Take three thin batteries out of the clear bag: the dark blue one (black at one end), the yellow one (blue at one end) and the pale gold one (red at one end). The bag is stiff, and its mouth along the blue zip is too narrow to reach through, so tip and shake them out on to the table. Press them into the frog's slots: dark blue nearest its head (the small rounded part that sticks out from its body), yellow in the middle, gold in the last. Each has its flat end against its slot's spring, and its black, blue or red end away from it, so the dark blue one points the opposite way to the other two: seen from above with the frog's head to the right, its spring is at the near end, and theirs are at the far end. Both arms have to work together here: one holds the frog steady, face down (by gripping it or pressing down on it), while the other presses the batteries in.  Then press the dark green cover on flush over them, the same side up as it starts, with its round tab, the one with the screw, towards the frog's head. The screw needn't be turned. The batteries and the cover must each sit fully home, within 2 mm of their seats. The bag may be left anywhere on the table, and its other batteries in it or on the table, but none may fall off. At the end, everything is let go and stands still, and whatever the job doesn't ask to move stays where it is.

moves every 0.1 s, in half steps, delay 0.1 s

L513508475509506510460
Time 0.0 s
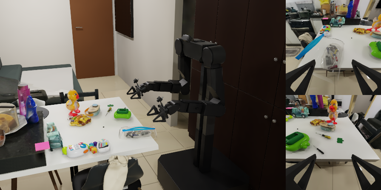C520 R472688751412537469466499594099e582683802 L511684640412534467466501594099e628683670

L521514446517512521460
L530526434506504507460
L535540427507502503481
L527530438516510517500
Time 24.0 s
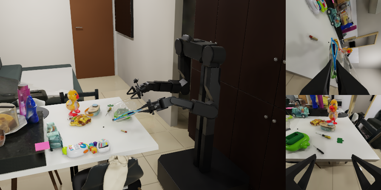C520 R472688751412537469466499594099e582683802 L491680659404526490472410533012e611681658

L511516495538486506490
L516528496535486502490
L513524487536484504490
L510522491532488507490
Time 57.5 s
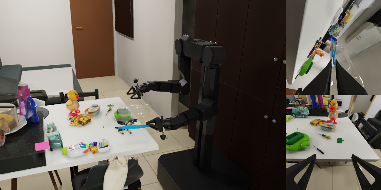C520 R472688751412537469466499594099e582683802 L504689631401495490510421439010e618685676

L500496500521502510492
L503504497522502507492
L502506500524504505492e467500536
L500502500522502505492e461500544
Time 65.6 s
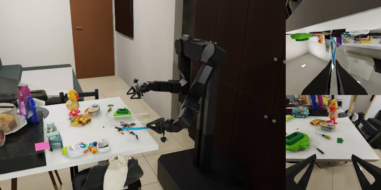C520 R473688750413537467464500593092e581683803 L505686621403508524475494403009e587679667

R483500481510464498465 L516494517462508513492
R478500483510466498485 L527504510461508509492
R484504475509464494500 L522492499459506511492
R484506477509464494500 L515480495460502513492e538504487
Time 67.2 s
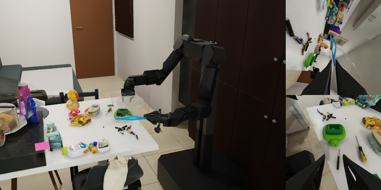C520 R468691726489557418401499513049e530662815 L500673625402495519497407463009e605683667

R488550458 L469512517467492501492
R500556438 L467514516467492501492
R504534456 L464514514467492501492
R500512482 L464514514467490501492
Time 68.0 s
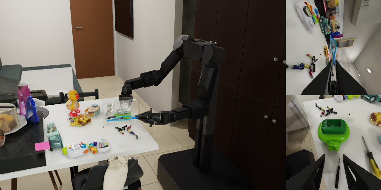C520 R466701718492559419401500510049e524661806 L487675626400499503502401516009e600682667

R496496499 L451510501466492495492
L452508498464492496492
L454508498464492496492
L455512492464492494492
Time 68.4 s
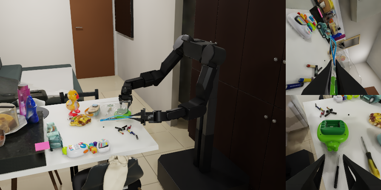C520 R466700718491558419401499510049e524661806 L477676628400500496498409541009e594680664

L460510485461494492492
L461512482461494490492
L463512480461492490492
L461514482463494490492
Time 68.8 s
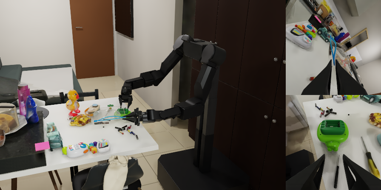C520 R466701718491558419401499510049e524661806 L467677626401503489491423564009e588677659

L463516480462494488492
L464516475462494488492
L466514475462494488492
L468514475462494486492
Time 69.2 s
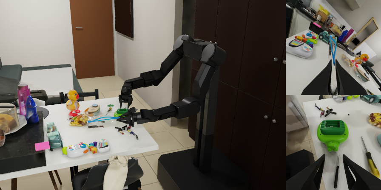C520 R466700718491558419401499510049e524661806 L459679625402505483483444581009e581672654

L470508474462494488492
L469504470462494488492
L470498466460496487492
L474494465460496487492
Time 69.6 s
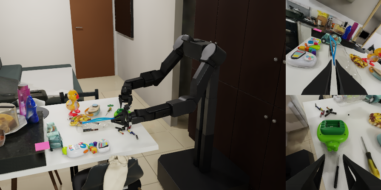C520 R466700718491558419401499510049e524661806 L451680623403508477476469592009e573666649

L482506465482496494492
L486524473504496499492
L497546478514496499492
L502550489516498500492
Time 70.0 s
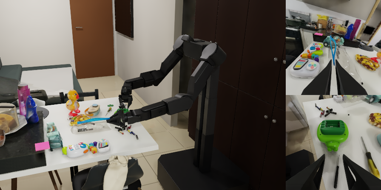C520 R466700718491558419401499510049e524661806 L446680619404507474473479594009e566660646

L505544493515498503492
L502530498513498501492
L498520500511500502492
L499516504509500504492
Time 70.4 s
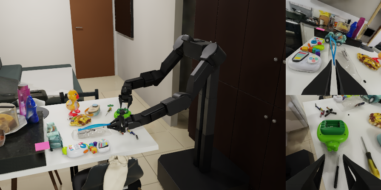C520 R466700718491558419401499510049e524661806 L446687617404509474472472592009e564658646

L498514500507500503492
L500518502507500503492
L502522500507498503492
L500516502506498501492
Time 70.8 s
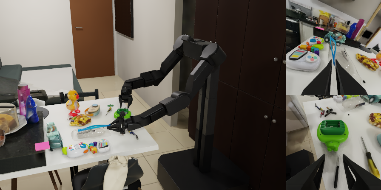C520 R466700718491558419401499510049e524661806 L446689617404507475474468591009e562656645

L501510504
L501506504
L503506503
L502506502
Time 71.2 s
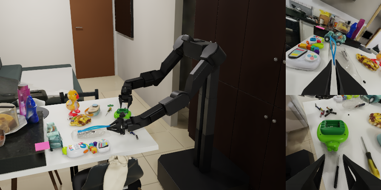C520 R465700718491558419401499510049e524661806 L446690617404507474473467590009e561656645

L503506503
L502506502
L503504503
L502504500
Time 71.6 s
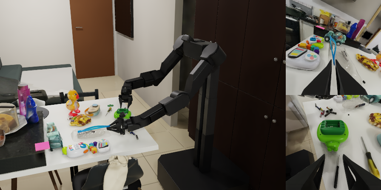C520 R465700718491558419401499510049e524661806 L446690617404507474473466590009e561656645

hold
hold
hold
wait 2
L500500500500502500514
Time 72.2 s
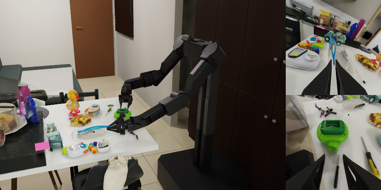C520 R465700718491558419401499510049e524661806 L446690617404507474473465590009e561656645

L500500500500502500514
L502502498500500500512
L503502497
L502502498
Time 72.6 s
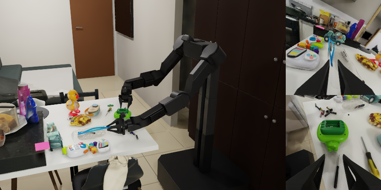C520 R465700718491558419401499510049e524661806 L446690617404507475474465590021e561656645

hold
hold
R502506491500502500500 L530498505
R502510483 L558494513
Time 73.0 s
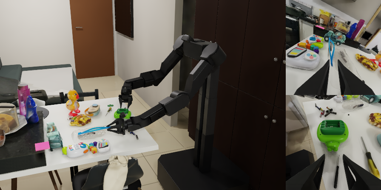C520 R465700718491558419401499511049e524661806 L446690618404509475473465590021e563657646

R507514478502502498500 L575470522495500507500
R508516480 L574462512495500503500
R507514486 L557438499494500508500
R507512494 L533440491482508502500
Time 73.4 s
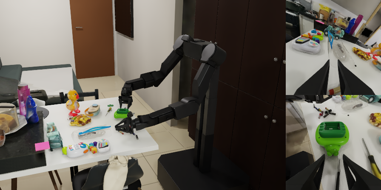C520 R465702714490558419401500513049e524662804 L459692625404512477474465590021e579670650

R504508499 L515456493475518491500
R504504499 L514478491469522482500
R504506499 L517486494469522480500
R504504499 L516488498469522482500
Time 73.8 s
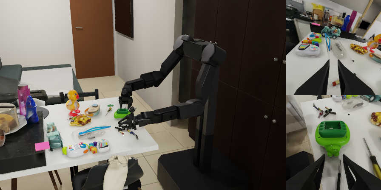C520 R466702714490558419401500513049e524662803 L463687625403518486482478596021e585670645

R504506499 L514486499469524482500
R504504499 L514492499471524480500
R504504499 L513484495469522482500
L512480497469522482500
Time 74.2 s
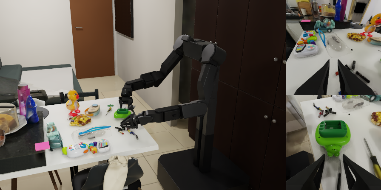C520 R466703714490559420401500512049e524662803 L466689627405532499498497600021e588666637

L512482499469522482500
L512486499469524482500
L512486497469524482500
L511488493469522482500e495470470
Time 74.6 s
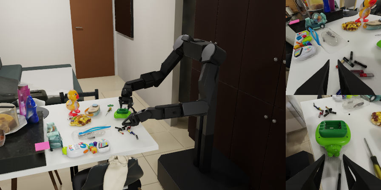C520 R466703714490559420401500512049e524662803 L469689630412546508516514598021e588661630

L511488495469522482500e492472473
L510488500471522482500
L511488495469524482500
L510488491469522482500
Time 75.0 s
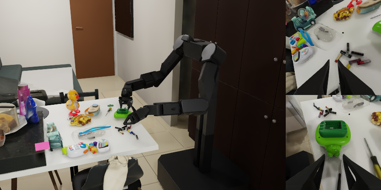C520 R466703714490559420401500512049e524662803 L471690632422561513536527589021e586656626

L512492489469522480500
L511496493471522480500
L510496490471520482500
L515502495474524483500
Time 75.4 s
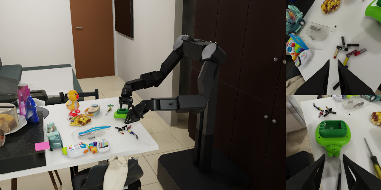C520 R466703714490559420401500512049e524662803 L473689634433573514555536575021e582649622

L526514496475526481500
L529528491480524482500
L524530490484522485500
L520528487487518487500
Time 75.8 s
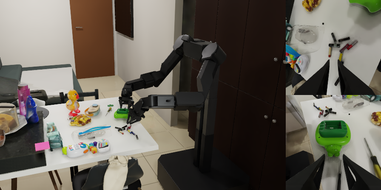C520 R466703714490559420401500512049e524662803 L478693638445582516573538557021e578644620

L515522484488512491500
L511518483490508494500
L511516485493506495500
L509514484492506494500
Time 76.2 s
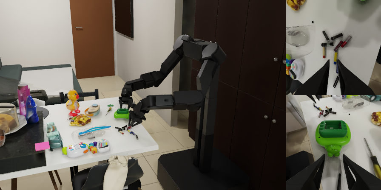C520 R466703714490559420401500512049e524662803 L480698639451586517580536548021e576642619

L505508485493504495500
L500506484
L501510487
L502514489
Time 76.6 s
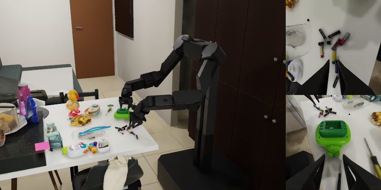C520 R466703714490559420401500512049e524662803 L481700638454587517582535545021e575641619

L502510491
L502506491
L502504491
L502504491
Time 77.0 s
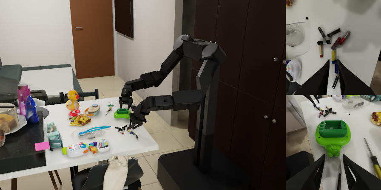C520 R466703714490559420401500512049e524662803 L481701637454587516582535545021e575641619

L502504491
L502502491
L501502496
hold
hold
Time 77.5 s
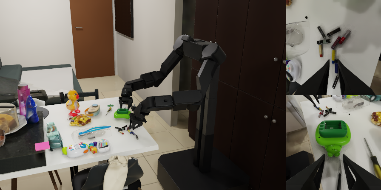C520 R466703714490559420401500512049e524662803 L481701637454587516582535545021e575641619

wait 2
R500502498 L496502499
R499506496 L492506500
R501504494 L489506498
R501508494 L490506502502500500500
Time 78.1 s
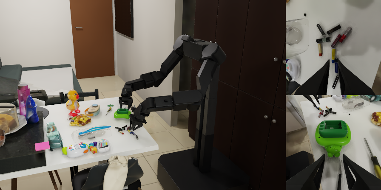C520 R466703713490559420401500512049e524662803 L481703635454588515582535545021e575641619

R499508494 L491508512503500497500
R497506497 L495512515
L500510516
R496498499 L505514515
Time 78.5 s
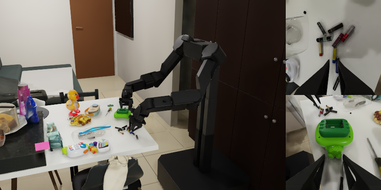C520 R466705712490559420401500512049e524662802 L480704635455588515582534546021e573640620

R496498501 L505512513502502498500
R496498499 L509514514
L509516514
R496498501 L512520516503502495500
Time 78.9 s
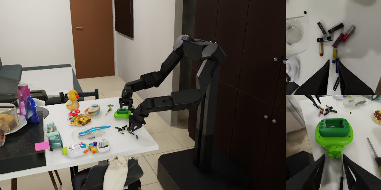C520 R466705713490559420401501512049e524662802 L480704635455588515582534546021e573640620

R498496498 L516524517503502493500
R498496498 L519528518503502493500
R500500500 L500500500500500500500
hold
hold
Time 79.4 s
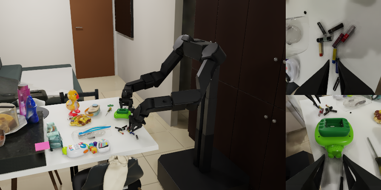C520 R466705713490559420401500512049e524662802 L480704635455588515582534546021e573640620

hold
L505502505
L509502510
L512502516
L515510519
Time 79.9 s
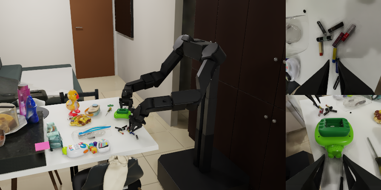C520 R466705713490559420401500512049e524662802 L480704635455588513582535546021e573641620

L515514519
L516518515
L517520513
L513514511
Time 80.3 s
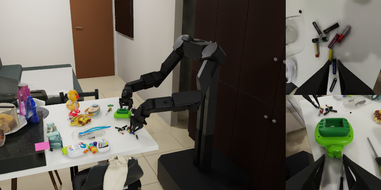C520 R466705713490559420401500512049e524662802 L482706636455589513582534546021e575642620

L512512508
L513512505
L513512503
L513512503
L513512503
L513512503
L513512501
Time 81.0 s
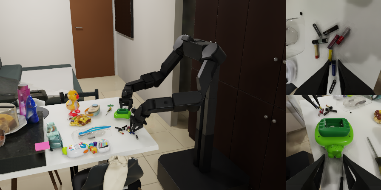C520 R466705713490559420401500512049e524662802 L482706638454588514581536546022e575643621

L508508500
L508508500
L508508500
L513510501
L517512502
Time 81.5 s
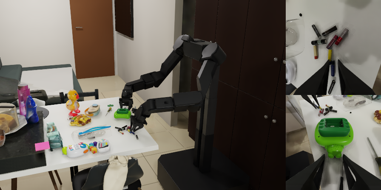C520 R466705713490559420401500512049e524662802 L482706638454587514582536546022e576643621

L515512503
L512512499
L510510500
L510510498
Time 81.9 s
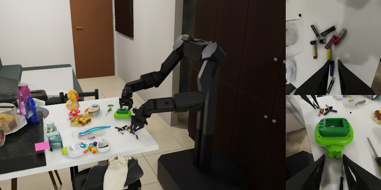C520 R466705713490559420401500512049e524662802 L483706639453587514581536546022e577644620

L510510498
L510510498
L510510498
L508510498
L508510498
R500500500500500500473 L510512498502500498478
R500500500500500500473 L508512498502500498478
R500500500500500500484 L505510497499498496491
R500500500500500500488 L505508497499498496493
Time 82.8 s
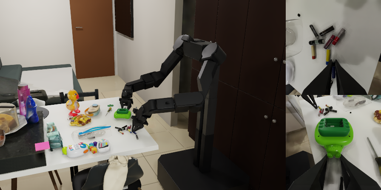C520 R466705713490559420401500512035e524662802 L484706639454587515582535546009e578644620

R500500500500500500488 L496482511502492498493
R500500500500500500488 L491456525506486499493
L481452535508492506493
L462446552511486512493
